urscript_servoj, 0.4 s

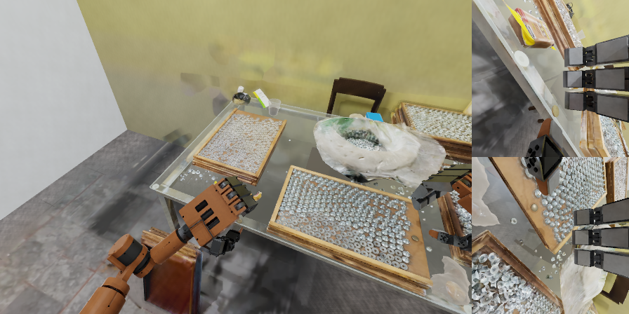R joints 61 -44 -52 -102 -28 -42 78, 409 -527 123, 9 5 -99, -91 42 -6, 57, tips -134 -48 135, -158 -114 132, -134 -143 130, -112 -169 117. L joints -89 -93 -79 80 55 61 141, 486 -13 13, 36 -20 -91, 91 -16 39, 35, tips -132 63 126, -132 104 125, -107 130 125, -81 153 113. Torso joints 470. Base. Camera 85 2 649, 74 0 -67, -1 -100 0
servoj([1.0583, -0.7653, -0.9054, -1.7716, -0.4964, -0.7373, 1.3687]) # right
rq_move(128) # right
set_thumb([-0.134, -0.048, 0.135]) # right
set_index([-0.158, -0.114, 0.132]) # right
set_middle([-0.134, -0.143, 0.130]) # right
set_ring([-0.112, -0.169, 0.117]) # right
servoj([-1.5555, -1.6214, -1.3871, 1.3986, 0.9611, 1.0681, 2.4657]) # left
rq_move(180) # left
set_thumb([-0.132, 0.063, 0.126]) # left
set_index([-0.132, 0.104, 0.125]) # left
set_middle([-0.107, 0.130, 0.125]) # left
set_ring([-0.081, 0.153, 0.113]) # left
set_torso([0.470])
set_base([0.000, 0.000, 0.0000])

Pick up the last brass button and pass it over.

rq_move(130) # right
set_middle([-0.134, -0.142, 0.130]) # right
servoj([-1.5654, -1.6271, -1.3924, 1.3703, 0.9578, 1.0865, 2.4870]) # left
rq_move(182) # left
set_ring([-0.082, 0.153, 0.113]) # left
set_base([0.000, 0.000, -0.0003])
